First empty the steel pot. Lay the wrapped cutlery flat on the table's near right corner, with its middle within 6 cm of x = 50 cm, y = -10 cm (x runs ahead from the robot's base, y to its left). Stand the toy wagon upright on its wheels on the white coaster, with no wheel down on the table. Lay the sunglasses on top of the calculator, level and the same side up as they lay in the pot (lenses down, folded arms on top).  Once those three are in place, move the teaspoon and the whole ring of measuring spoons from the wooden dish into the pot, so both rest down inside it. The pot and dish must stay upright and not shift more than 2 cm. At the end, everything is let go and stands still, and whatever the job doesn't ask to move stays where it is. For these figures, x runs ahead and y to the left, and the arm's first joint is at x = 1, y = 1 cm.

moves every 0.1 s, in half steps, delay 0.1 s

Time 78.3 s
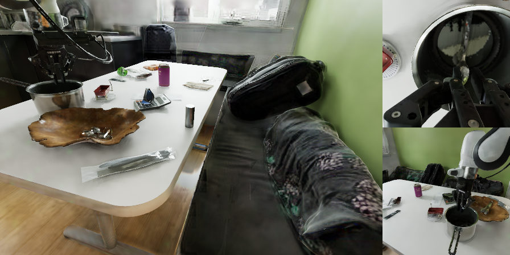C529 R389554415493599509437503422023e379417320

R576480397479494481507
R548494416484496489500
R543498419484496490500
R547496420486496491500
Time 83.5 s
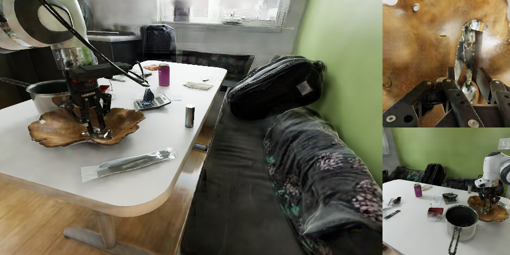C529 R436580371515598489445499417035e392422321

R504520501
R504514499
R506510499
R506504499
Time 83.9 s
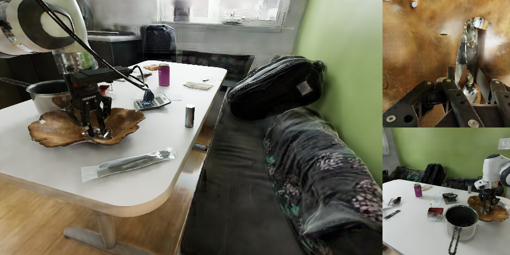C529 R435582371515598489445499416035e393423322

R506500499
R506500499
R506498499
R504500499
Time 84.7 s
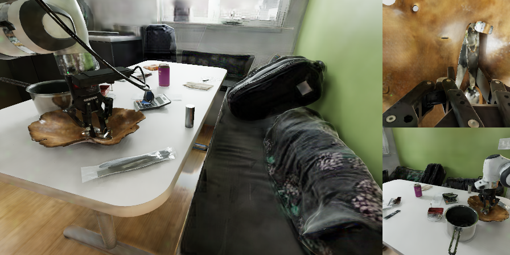C529 R437582371515598490445500417033e393423323

R498500500500498500466
R498500500500498500469
R498500500500498500478
R498500498498498500487
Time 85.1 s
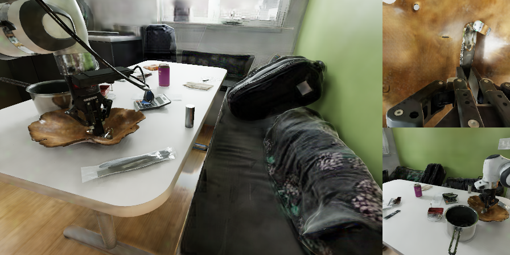C529 R436582371516598490445500417011e393423323

R498500498498500500490
R498500498500500500490
R498500498500500500490
hold
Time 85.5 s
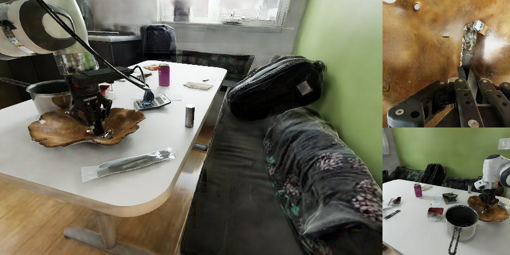C529 R437582371516598490445500416011e392422322

R496480499
R493460503
R484422507493498493490
R477386512489498485490
R461370523488484481490
R448368532492472480490
R443388531493462484490
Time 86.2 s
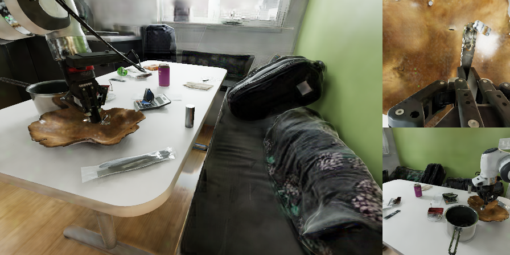C529 R433569377525596488453501412011e386418318

R442410525495456487490
R443426521494454489490
R445434521496452491490
R444436523494450491490
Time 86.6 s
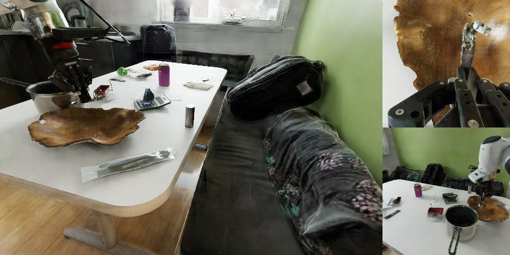C529 R424559384533594494474503403011e379413312

R443436527494448491490
R438436532494448491490
R435438536496448489490
R455450521496464491490
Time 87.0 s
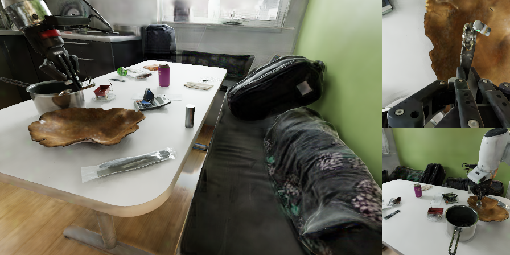C529 R415553392537593503501503400011e376411309

R453456521496468491490
R449460528495468493490
R446460532495468493490
R440466543496470491490
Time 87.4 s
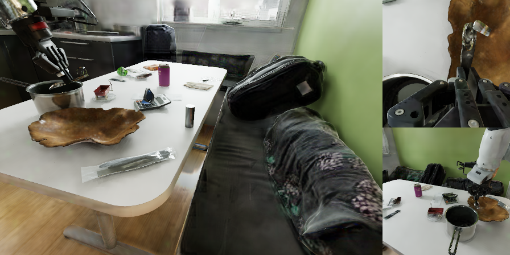C529 R406550397538592509517503401011e373410308

R440470551496474491490
R437476558496476491490
R458480544495484493490
R462490547495488493490
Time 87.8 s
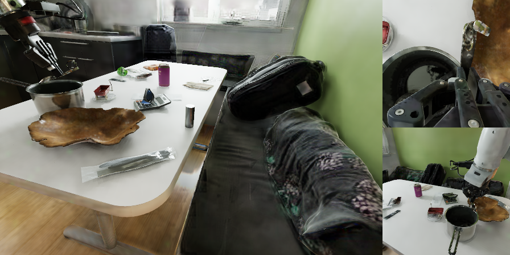C529 R395547404539591515529503404011e371410309

R466496546495490495490
R464500546495490495490
R466500544495492495490
R472500537495492495490
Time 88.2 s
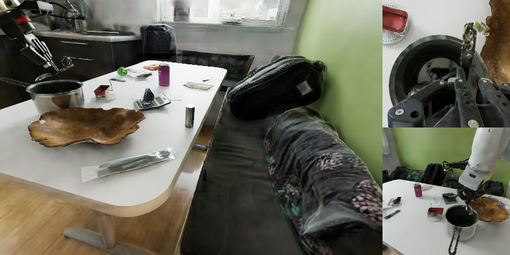C529 R389547410539591516533502406011e370411312

R482498529495496495490
R489502522497498495490
R494504517497498495490
R495508515
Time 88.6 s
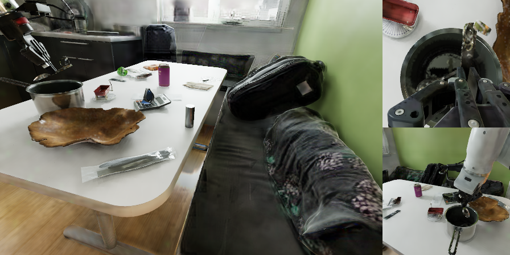C529 R386549413539590517536501407011e369413315

R495508513
R493508515
R493508515
R493504515
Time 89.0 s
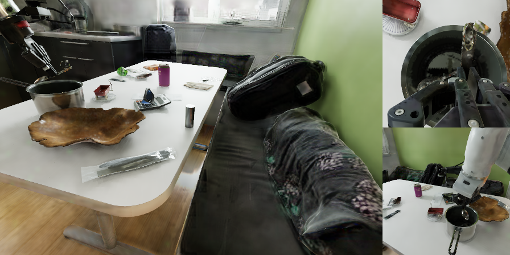C529 R385551414540590516537501407011e369414317

R495500513
R498496510
R500494508
R500492508
